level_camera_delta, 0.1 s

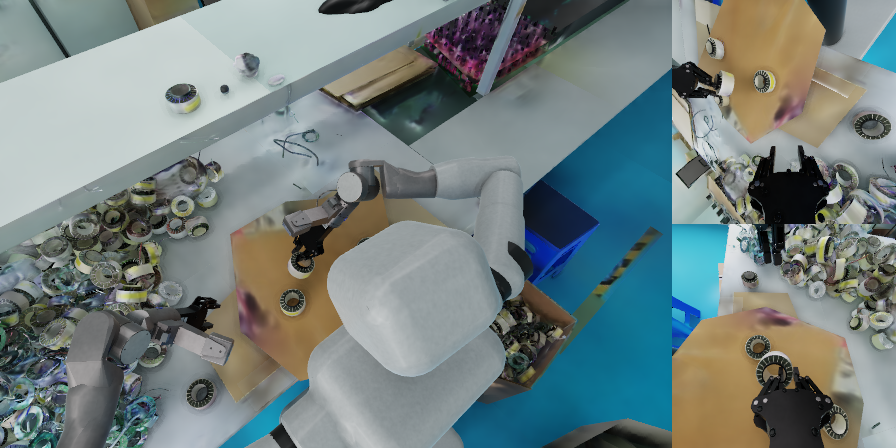R -98 874 470, -57 78 -26, -55 -12 83, 17. L -287 848 297, 27 88 40, -35 48 -81, 40. Camera 1032, 0 84 54, 100 0 0

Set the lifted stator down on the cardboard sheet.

R538515499511488476483 L480520462481474493499
